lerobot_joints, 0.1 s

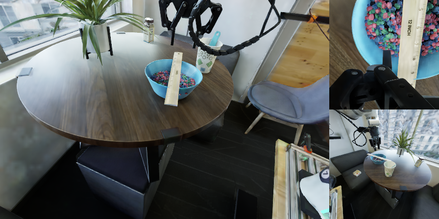R joints 8 5 7 -90 -9 97 80, 589 113 159, 5 -12 -99, 91 42 0, 54. Camera 419 516 303, 33 -67 -67, -85 -52 10
{"j1.pos": 8.1, "j2.pos": 5.3, "j3.pos": 6.5, "j4.pos": -90.0, "j5.pos": -9.2, "j6.pos": 97.3, "j7.pos": 79.8, "grip.pos": 62}

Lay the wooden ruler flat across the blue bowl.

{"j1.pos": 8.4, "j2.pos": 4.7, "j3.pos": 6.6, "j4.pos": -89.3, "j5.pos": -9.4, "j6.pos": 96.2, "j7.pos": 80.0, "grip.pos": 62}
